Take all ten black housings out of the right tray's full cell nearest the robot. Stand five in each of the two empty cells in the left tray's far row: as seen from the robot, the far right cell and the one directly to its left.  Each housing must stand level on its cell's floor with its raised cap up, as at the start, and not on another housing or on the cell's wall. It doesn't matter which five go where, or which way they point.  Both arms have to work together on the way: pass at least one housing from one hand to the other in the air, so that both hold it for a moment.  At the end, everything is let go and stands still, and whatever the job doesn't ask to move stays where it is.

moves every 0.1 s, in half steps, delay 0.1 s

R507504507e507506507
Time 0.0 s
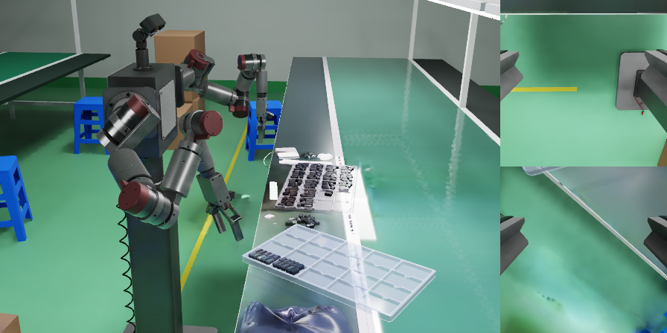C521 R492683595530595500554483418082e450641552 L515684824500600496489496401083e492638866

R525518526500494504500e527518525
R547536548499488508500e551532551
R561548566495486513500e570538575
R568552574487480513500e582532592
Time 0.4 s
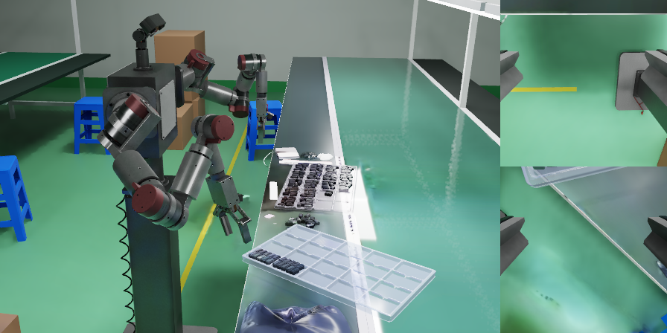C521 R499689601526597499559484421082e456645559 L515684824500600496489496401083e492638866

R568548572481476510500e580522600
R560538560475478507500e572510595
R549524545474482505500e556500581
R533510529484486502500e535496553
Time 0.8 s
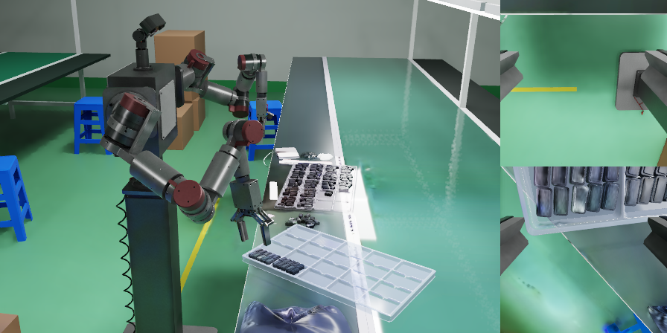C521 R511698613519597487571477434082e470649577 L515684824500600496489496401083e492638866

R516502515494494499500e512498521
R504500504
hold
hold
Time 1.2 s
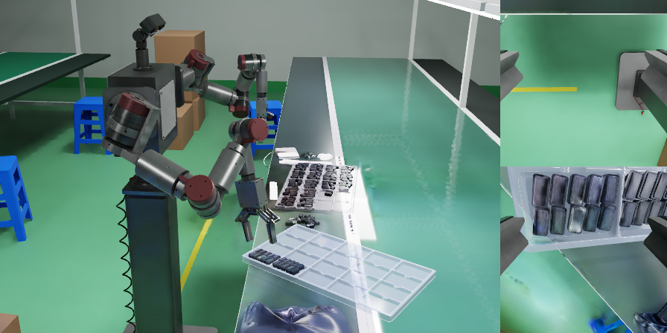C521 R514699615519597483574474438082e474649583 L515684824500600496489496401083e492638866

hold
R510502495500500498460
R521504488498500496460
R525506485495500494460
R525506485495500494476
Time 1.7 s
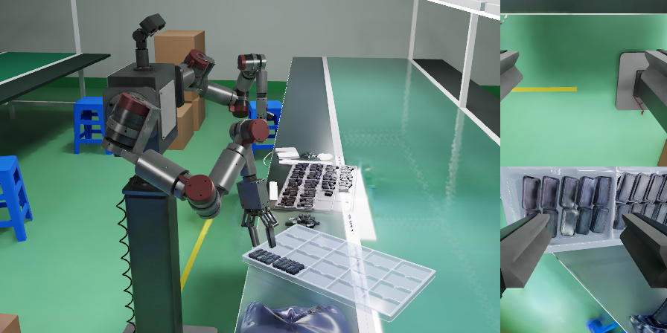C521 R516700614521596482574472439046e474649582 L515684824500600496489496401083e492638866

R525504485495500494490
R527504485495500494500
R517504490
R515504490498500496500
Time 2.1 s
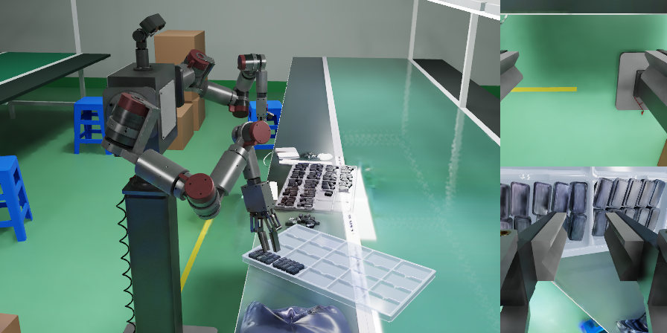C521 R521701611525595479573467440030e474648581 L515684824500600496489496401083e492638866

R521504488495500494500e494510505
R524504483495500494500e492512505
R523508486495500494500
R525508485495500494500
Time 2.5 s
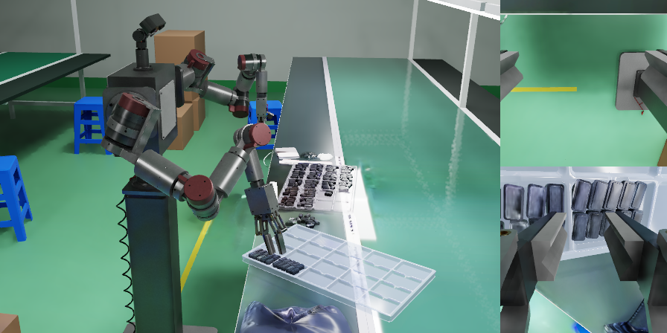C521 R526701608528593476571463441029e473650581 L515684824500600496489496401083e492638866

R525506487495500494500
R511510493
R500516496
R498514498e489518507
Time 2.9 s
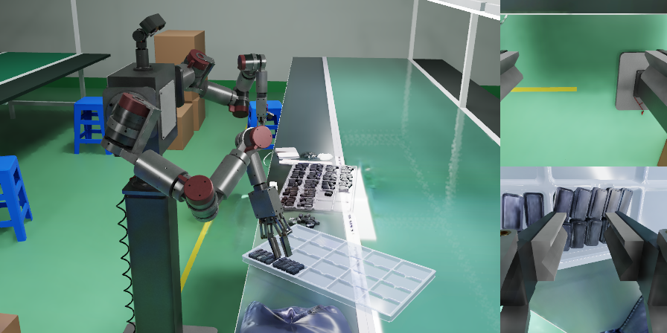C521 R529703607531591474570459442029e472650581 L515684824500600496489496401083e492638866

R500508500e491516511
R495506507
R491502509
R485502514502500504500
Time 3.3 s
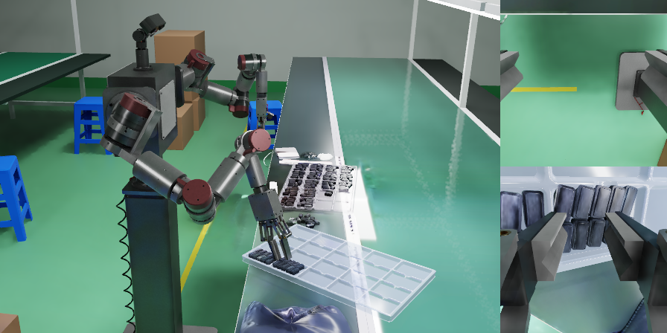C521 R529704607531591473570459442029e471652582 L515684824500600496489496401083e492638866

R480502518505500506500
R480502518505500506500
R491500509505500506500
R500498504505500506500e499504506
